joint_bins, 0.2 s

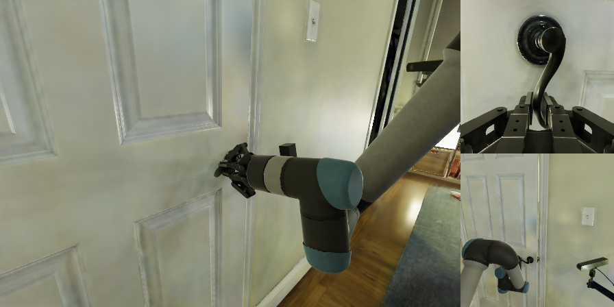R joints -177 -38 101 -231 -101 89, 761 135 142, 97 -12 -21, -22 -3 -98, 11. Camera 407 526 357, 62 -71 -32, -75 -66 1

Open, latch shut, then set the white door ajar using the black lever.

128 129 126 129 128 128 1
